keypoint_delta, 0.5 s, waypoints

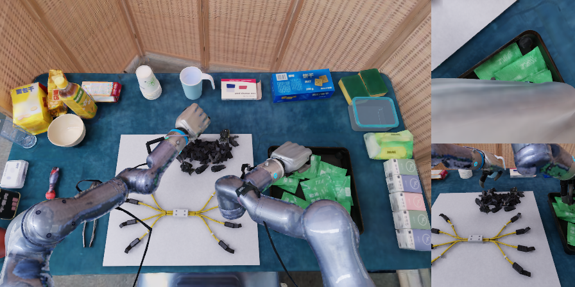R 215 762 220, 0 100 0, 58 0 81, 37, tips -24 89 119, -39 123 139, -48 81 99, -53 75 77, -67 75 62. L -82 770 354, -18 97 18, 70 0 71, 64, tips 1 79 132, 15 134 149, 21 86 90, 34 80 75, 51 84 68. Camera 840, 0 93 37, 100 0 0

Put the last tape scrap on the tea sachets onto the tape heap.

R499500500507500509496500493t500500500 L497493498503499505494499495t500500500i500499500
